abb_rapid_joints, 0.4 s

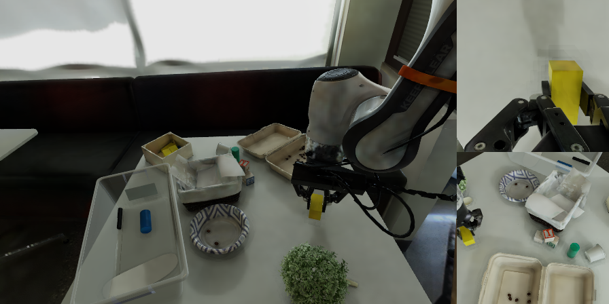R joints -11 12 10 -151 -10 162 80, 418 12 47, -2 -1 -100, 95 32 -3, 30. Camera 291 481 544, 54 -61 -57, -78 -63 -7
MoveAbsJ [-10.6,12.4,10.3,-151.1,-10.0,161.5,79.6], vmax, fine, tool0;
g_MoveTo 29.7;

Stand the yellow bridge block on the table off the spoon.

MoveAbsJ [-10.9,14.1,8.6,-152.9,-10.6,166.6,79.4], vmax, fine, tool0;
g_MoveTo 0.4;
